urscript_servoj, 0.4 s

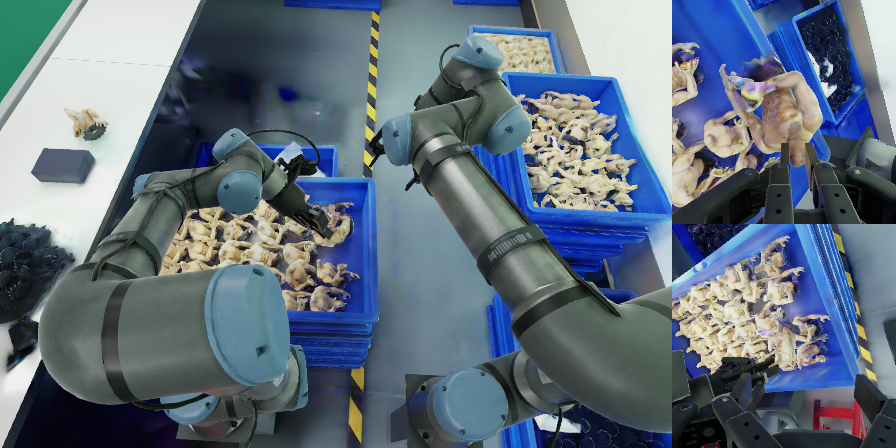R joints -69 -87 -103 -80 115 43, 439 -102 887, -15 39 -91, -40 -86 -30, 87. L joints -79 -88 -125 -80 55 48, 368 33 749, -21 -63 -75, -43 -63 65, 15. Camera -92 -14 1600, 50 2 -87, 5 -100 0
servoj([-1.2006, -1.5184, -1.8026, -1.3900, 2.0057, 0.7458]) # right
rq_move(2) # right
servoj([-1.3754, -1.5358, -2.1796, -1.4029, 0.9586, 0.8436]) # left
rq_move(211) # left

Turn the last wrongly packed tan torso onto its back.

rq_move(1) # right
servoj([-1.5317, -1.5652, -2.2017, -1.1909, 1.2089, 1.0940]) # left
rq_move(255) # left
